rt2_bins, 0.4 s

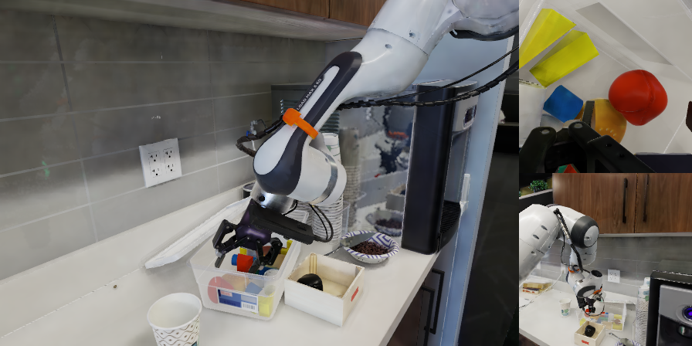R 597 141 75, 25 40 -88, 46 75 47, 76. Camera 113 550 488, 67 -69 -29, -72 -69 -3

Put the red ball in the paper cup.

0 132 134 114 126 129 129 55
